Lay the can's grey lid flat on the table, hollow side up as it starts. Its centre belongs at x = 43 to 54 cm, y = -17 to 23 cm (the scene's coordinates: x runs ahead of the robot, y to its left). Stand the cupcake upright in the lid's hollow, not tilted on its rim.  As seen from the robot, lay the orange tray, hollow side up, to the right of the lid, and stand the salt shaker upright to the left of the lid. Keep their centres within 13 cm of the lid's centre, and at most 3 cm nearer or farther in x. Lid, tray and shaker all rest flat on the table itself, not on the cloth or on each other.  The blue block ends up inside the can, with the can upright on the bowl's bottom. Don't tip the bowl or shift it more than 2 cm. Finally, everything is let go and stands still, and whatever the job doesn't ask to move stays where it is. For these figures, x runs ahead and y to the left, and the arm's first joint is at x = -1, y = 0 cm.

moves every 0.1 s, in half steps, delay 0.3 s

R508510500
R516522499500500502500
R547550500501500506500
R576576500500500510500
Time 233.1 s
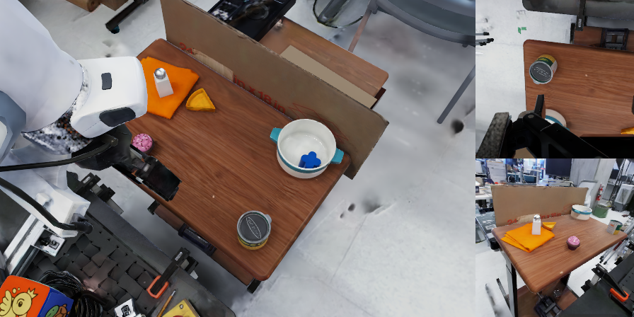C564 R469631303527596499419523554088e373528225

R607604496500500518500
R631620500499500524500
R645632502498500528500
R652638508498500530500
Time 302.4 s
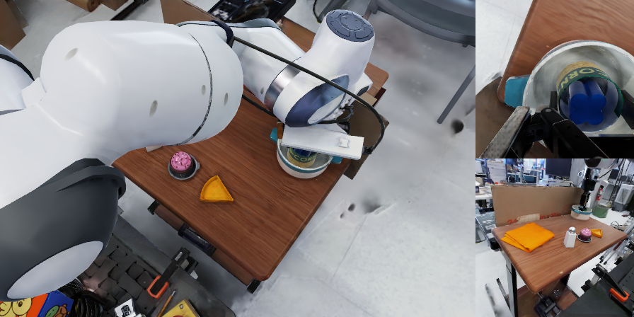C564 R536688347498600499402498519064e452570282

hold
hold
R501500496
R499500496
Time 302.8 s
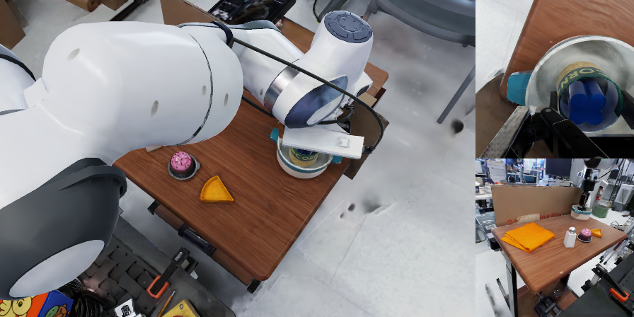C564 R537688348499600500402499519064e452570283

hold
hold
hold
hold
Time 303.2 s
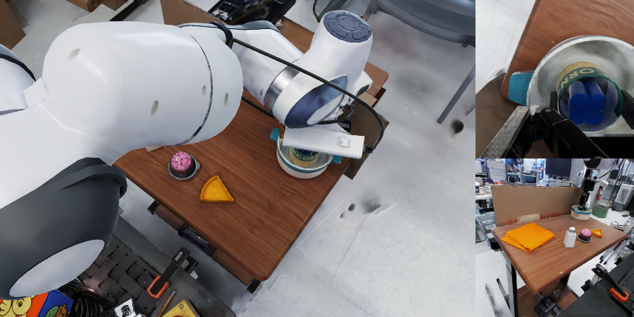C564 R538688348500600499402500519064e452570283

hold
hold
hold
hold
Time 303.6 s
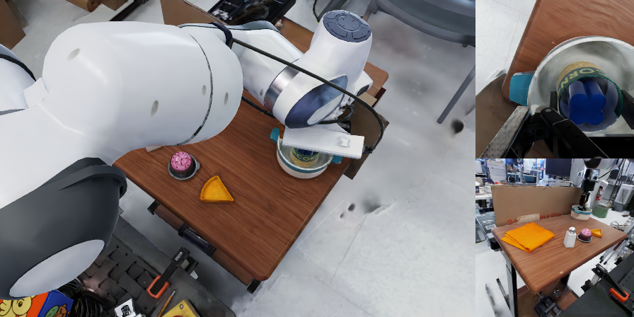C564 R538689348500600499402500520064e452570283

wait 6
R498498500500500500514
R498498500500500500513
R498498500500500500513
R498498500500500500507
R498496500
R500496500
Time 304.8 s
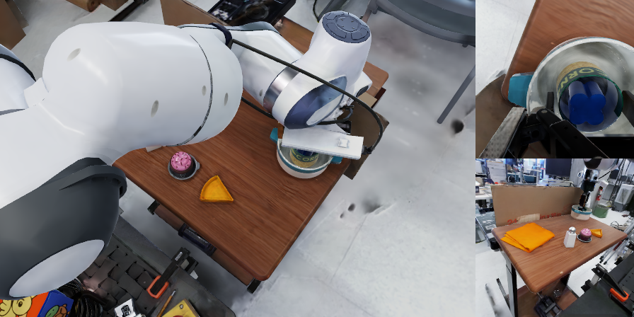C564 R537689348500600499402500519077e452570283

R500496500
hold
hold
hold
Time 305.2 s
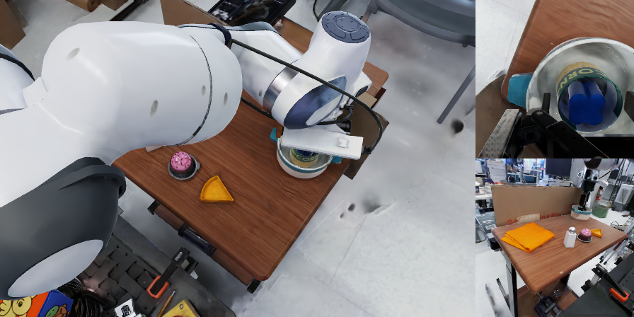C564 R537688348500600499402500519077e452570282

hold
R500488500
R500476500
R497446497500500500508
R491418494500500502508
R475412482499500504508
R463416474
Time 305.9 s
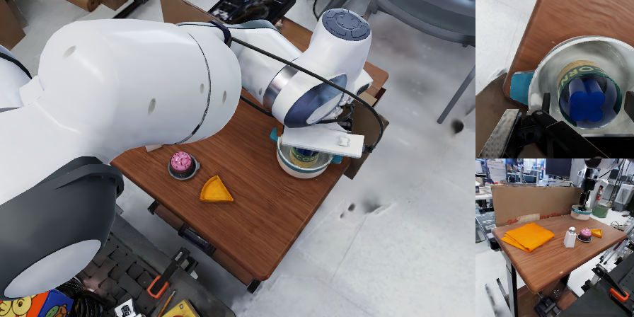C564 R538686348501600500402501519079e451568282

R459440471
R459462473
R470484479
R478494487
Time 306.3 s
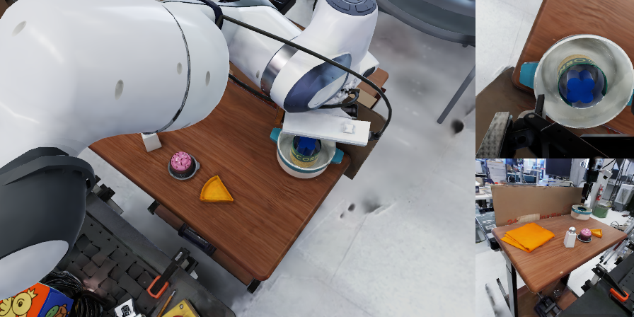C564 R536674347502600500402502519088e448561280

R487500493
R495500497
hold
hold
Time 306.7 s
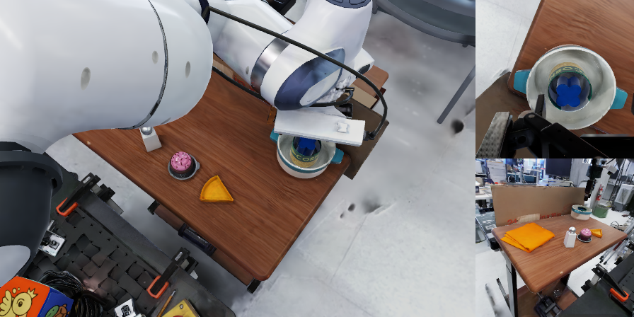C564 R532672344501600499402501519088e446557278

hold
hold
hold
R497498503
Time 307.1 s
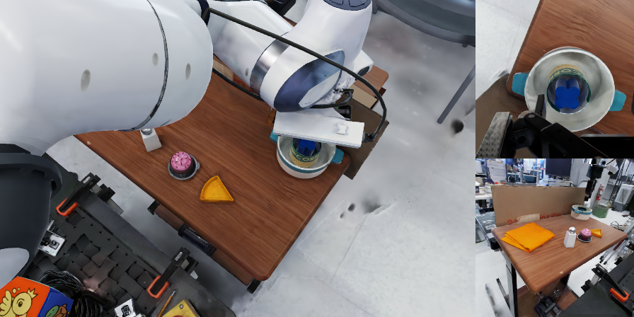C564 R533672344500600499402501519088e446557278

R497500503
hold
hold
hold
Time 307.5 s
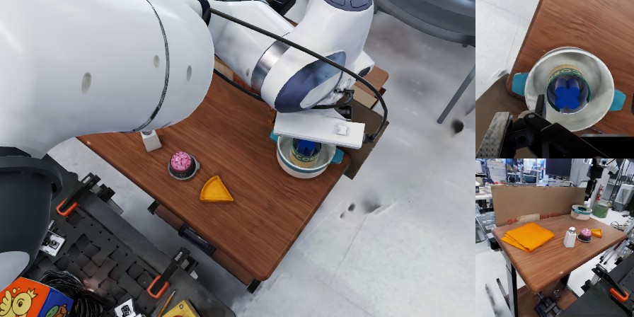C564 R532672344500600499402500520088e446557277

hold
hold
hold
hold
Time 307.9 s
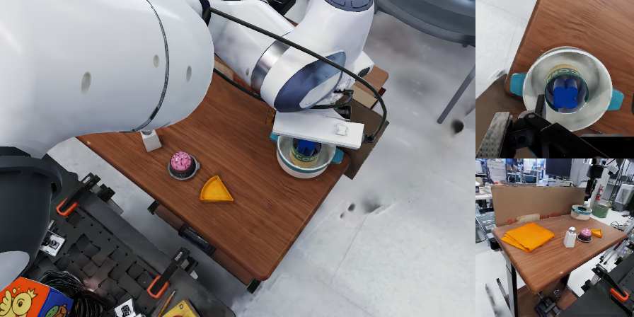C564 R532672344499600500402499520088e446557277

hold
hold
hold
hold
hold
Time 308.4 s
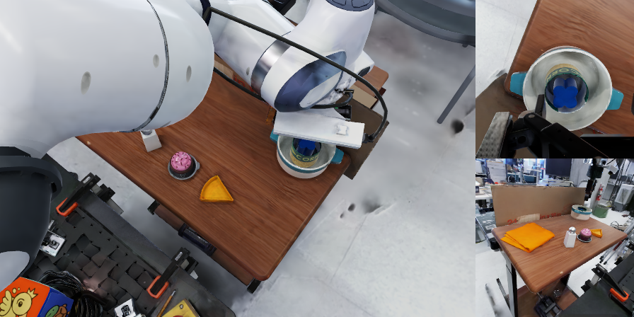C564 R532671344499600500402499519088e446557277

hold
hold
hold
hold
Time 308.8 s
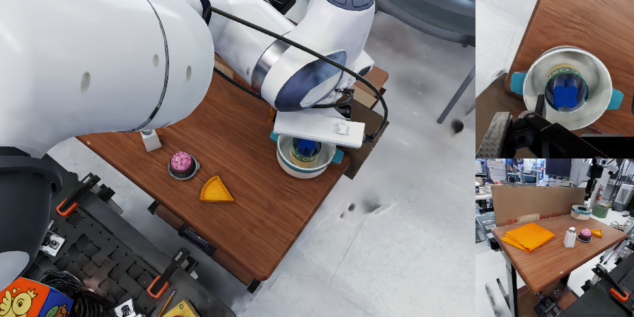C564 R532671344499600500402499519088e446557277

done
